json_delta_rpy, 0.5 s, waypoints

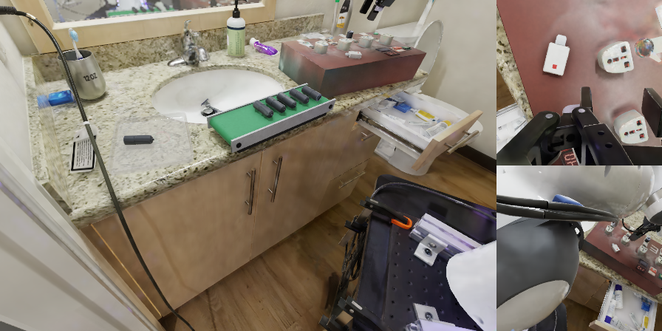R 560 366 198, -1 21 -98, 80 59 12, 45. Camera -309 314 354, 65 30 -70, 45 -89 4

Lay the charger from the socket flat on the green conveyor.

{"arm": {"position": {"x": 57.9, "y": 37.2, "z": -15.4}, "rotation": {"roll": -21.0, "pitch": -14.9, "yaw": 9.8}, "grip": 0.50}}
